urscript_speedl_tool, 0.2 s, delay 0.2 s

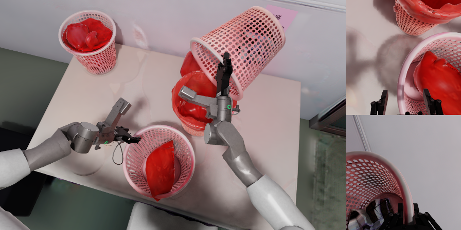R 171 666 493, 10 -23 97, 22 -95 -24, 18. L -167 951 320, 45 84 30, 77 -19 -61, 64. Camera 1256, 0 92 39, 100 0 0

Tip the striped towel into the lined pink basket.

speedl(in_tool([0.016, -0.003, -0.017, -0.09, 0.03, -0.07]), a=5) # right
rq_move(255) # right
speedl(in_tool([0.000, 0.000, 0.000, 0.00, 0.00, 0.00]), a=5) # left
rq_move(19) # left
